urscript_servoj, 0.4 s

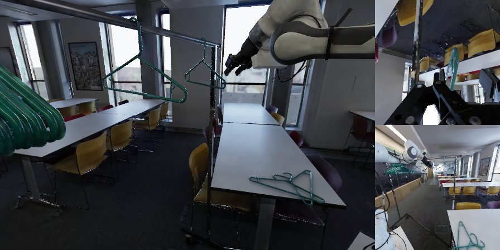R joints -14 -21 25 -104 -9 133 24, 595 123 711, 76 -10 -64, 13 99 0, 51. Camera 48 703 732, 80 -53 -30, -55 -83 -1
servoj([-0.2513, -0.3701, 0.4309, -1.8139, -0.1631, 2.3202, 0.4111])
rq_move(105)

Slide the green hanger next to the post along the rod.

servoj([-0.2839, -0.2528, 0.4646, -1.8116, -0.2478, 2.4277, 0.4667])
rq_move(136)
